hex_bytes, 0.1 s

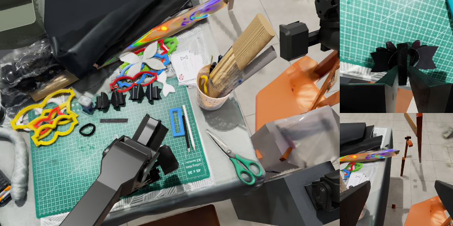R 273 502 362, -26 64 72, 94 -1 35, 86. L -72 728 68, 0 100 -1, 88 0 48, 12. Camera 778, 0 95 31, 100 0 0

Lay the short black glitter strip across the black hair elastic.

800800800800800800005805803804800800800E4D
